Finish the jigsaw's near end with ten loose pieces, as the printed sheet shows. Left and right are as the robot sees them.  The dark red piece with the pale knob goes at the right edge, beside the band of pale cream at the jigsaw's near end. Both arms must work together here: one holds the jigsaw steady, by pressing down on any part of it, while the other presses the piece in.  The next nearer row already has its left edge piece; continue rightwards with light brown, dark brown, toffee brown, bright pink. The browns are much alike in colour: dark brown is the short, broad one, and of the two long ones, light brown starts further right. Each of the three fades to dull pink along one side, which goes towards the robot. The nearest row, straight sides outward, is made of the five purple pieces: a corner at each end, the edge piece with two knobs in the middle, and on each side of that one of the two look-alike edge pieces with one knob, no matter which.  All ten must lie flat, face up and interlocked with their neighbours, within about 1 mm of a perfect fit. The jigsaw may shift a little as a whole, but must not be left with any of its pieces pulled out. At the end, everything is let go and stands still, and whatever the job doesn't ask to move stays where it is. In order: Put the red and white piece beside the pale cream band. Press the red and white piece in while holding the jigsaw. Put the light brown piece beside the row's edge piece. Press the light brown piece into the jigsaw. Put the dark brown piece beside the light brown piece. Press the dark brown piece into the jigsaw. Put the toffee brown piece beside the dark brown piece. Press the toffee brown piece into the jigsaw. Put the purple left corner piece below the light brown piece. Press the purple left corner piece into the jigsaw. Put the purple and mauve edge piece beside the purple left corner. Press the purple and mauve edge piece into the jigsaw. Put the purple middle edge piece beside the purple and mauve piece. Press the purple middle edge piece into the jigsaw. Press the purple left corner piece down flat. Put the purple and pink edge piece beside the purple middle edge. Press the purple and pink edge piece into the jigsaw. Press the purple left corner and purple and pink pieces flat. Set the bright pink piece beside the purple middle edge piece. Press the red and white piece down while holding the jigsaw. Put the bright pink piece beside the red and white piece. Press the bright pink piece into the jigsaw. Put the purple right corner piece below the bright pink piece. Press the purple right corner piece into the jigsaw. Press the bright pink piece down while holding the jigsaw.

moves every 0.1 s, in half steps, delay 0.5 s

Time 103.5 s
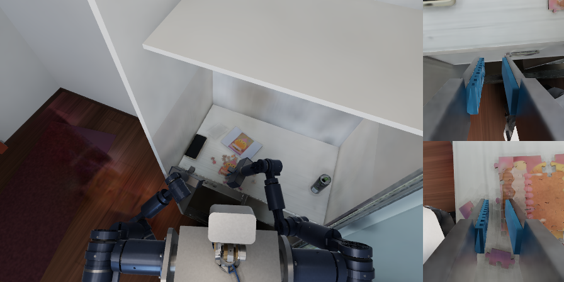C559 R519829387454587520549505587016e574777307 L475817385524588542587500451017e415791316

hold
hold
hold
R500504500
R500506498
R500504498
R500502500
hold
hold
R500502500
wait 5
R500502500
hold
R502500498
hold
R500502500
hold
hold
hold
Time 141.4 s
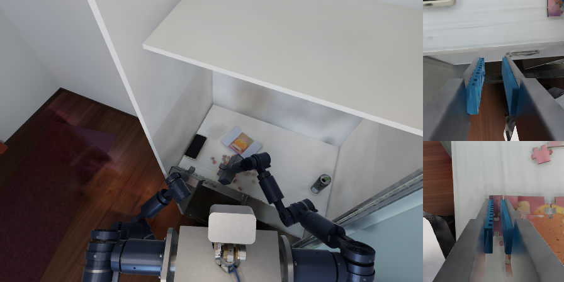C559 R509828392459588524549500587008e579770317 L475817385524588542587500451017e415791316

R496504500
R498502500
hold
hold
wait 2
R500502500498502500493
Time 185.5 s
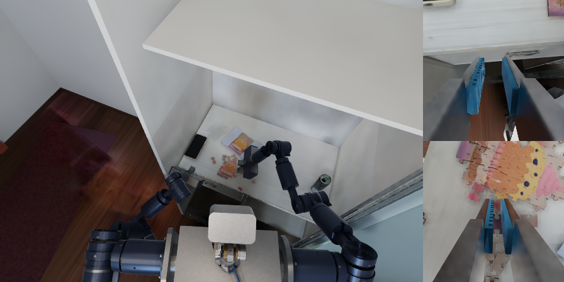C559 R535826394460591502505500600007e592763328 L475817385524588542587500451017e415791316

R504512470500472500493
R503518480498480498493
R499514490498490500493
R500508498
R500504502
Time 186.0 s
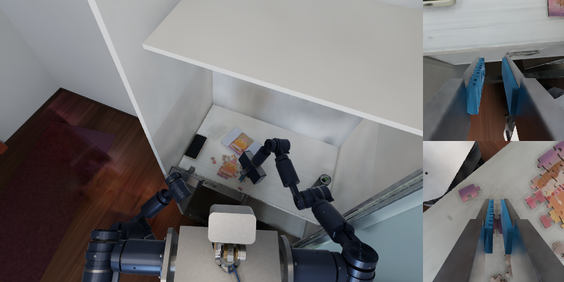C559 R538826379465592481452499588008e593759330 L475817385524588542587500451017e415791316

hold
hold
hold
hold
R498504500502498498493
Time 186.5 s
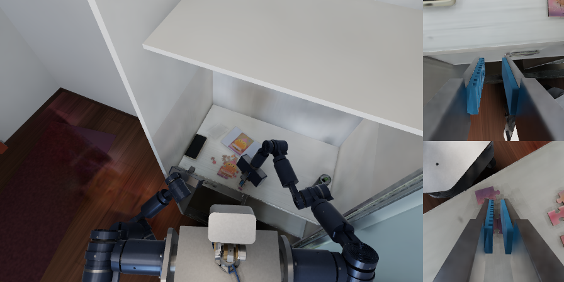C559 R538829375468592476441501581008e592757331 L475817385524588542587500451017e415791316

R496506500
R496504500
hold
hold
hold
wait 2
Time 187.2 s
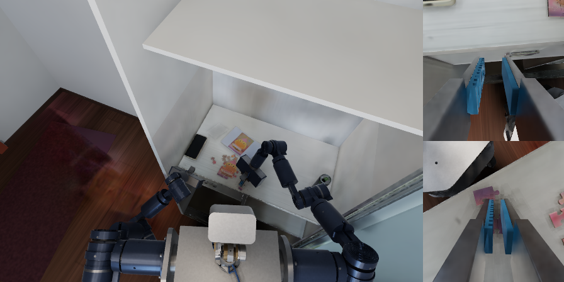C559 R538830375469592476441501581008e591757331 L475817385524588542587500451017e415791316

R500500500500500500514
R500500500500500500509
hold
hold
hold
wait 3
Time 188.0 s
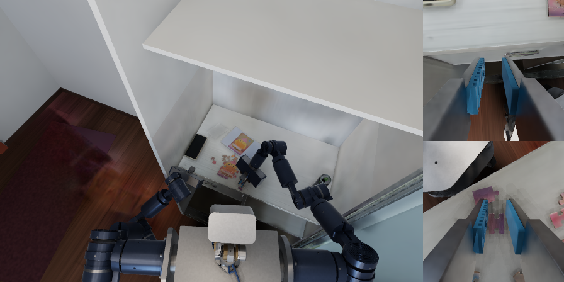C559 R538830375469592476441501581017e591757331 L475817385524588542587500451017e415791316

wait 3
R498494506
R497486512504502502500
R500448502502502500500
R501412488498500498500
R503446490
R502488498
hold
hold
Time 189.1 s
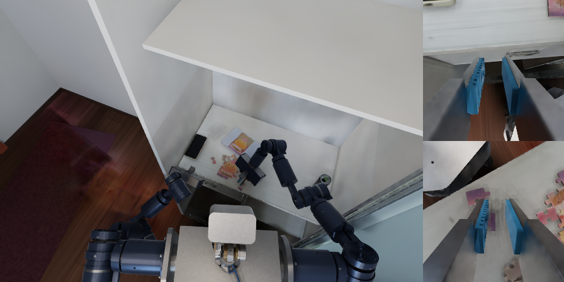C559 R537827376468592478441499581017e591756331 L475817385524588542587500451017e415791316

hold
Re498494502
R500502500498502498500e498496502
R500502500498504496500e496496502
R500502500498508496500e498500500
R502504498498512494500e498500498
R502504496496512492500e498500498
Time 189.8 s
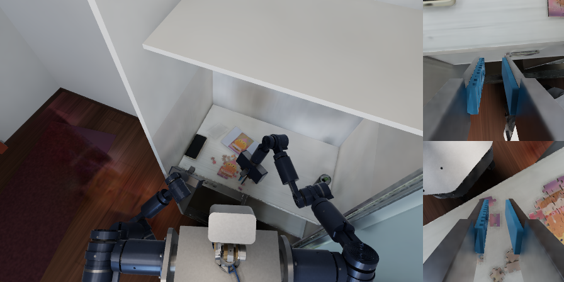C559 R537818375469592477441500581017e592756332 L475817385524588542587500451017e415791316

R502506496496514492500e494498500
R502506498495518490500e496500498
R504506498495520488500e494498498
R504508496495522486500e494500498
R504508496495524486500e494500498
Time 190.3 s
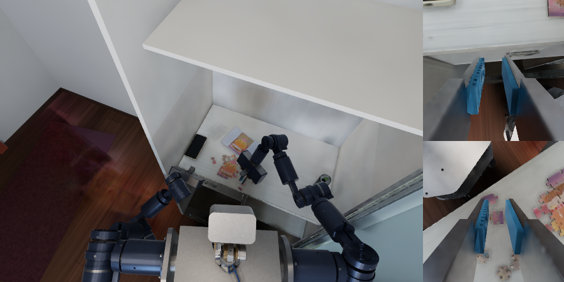C559 R538819375471593477447505585017e591756332 L475817385524588542587500451017e415791316

R504508496495526486500e496502496
R504508496497528486500e494500498
R504508496497528484500e494502496
R506508496497530484500e490498499
R506508496497534484500e494500496
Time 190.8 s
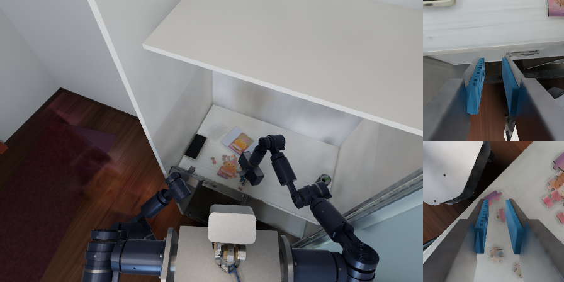C559 R539820374476595478463512592017e590756331 L475817385524588542587500451017e415791316

R506508500499534482500e492496499
R506508498501534482500e490498499
R506506498501536484500e492500497
R506504500501538484500e490498497
R506506500503540482500e488498497
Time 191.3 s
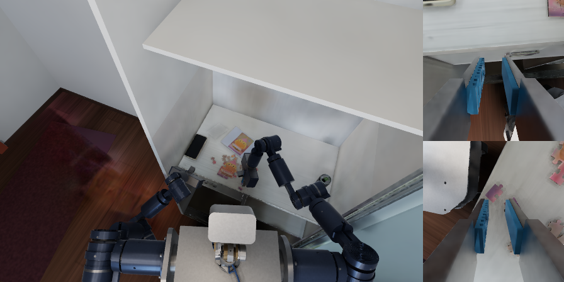C559 R540822373485597481496518598017e588756330 L475817385524588542587500451017e415791316

R506506500505540482500e490498497
R506504502505540484500e492498497
R506502502507542486500e490498497
R506502502509542485500e492500497
R504502504509542485500e488496497
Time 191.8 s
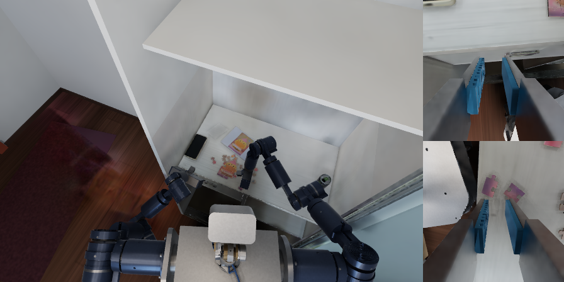C559 R542824373495599485534516593017e586756330 L475817385524588542587500451017e415791316

R504502504509542485500e486496497
R504500504511542485500e490498497
R506498504513542487500e492500497
R504498504513542489500e494500496
R504498506515542489500e492498497
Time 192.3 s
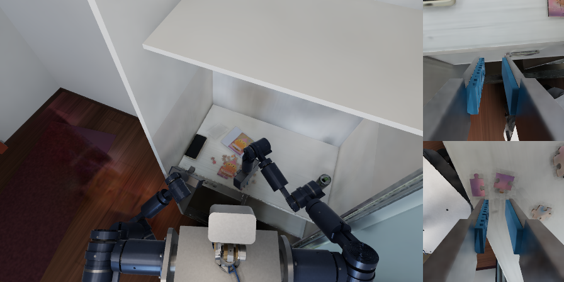C559 R543825373506600492570502572017e584757328 L475817385524588542587500451017e415791316

R504496506515540491500e492500497
R504496506516540493500e492500497
R504496508518540493500e492498497
R502496506518538493500e490498497
R502494506518538493500e490498497
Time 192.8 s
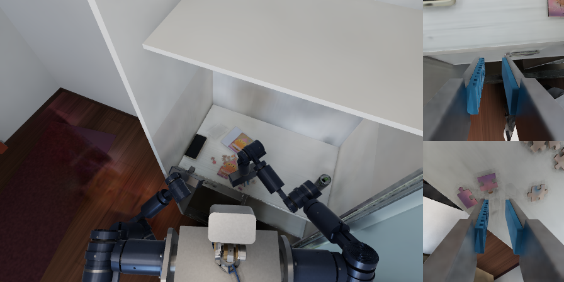C559 R544825374516599499592486536017e581756327 L475817385524588542587500451017e415791316

R503494508518536495500e492498497
R503494508520536497500e494500496
R500492506520534497500e494500496
R500492506518532499500e492498497
R501492508518532499500e494498496
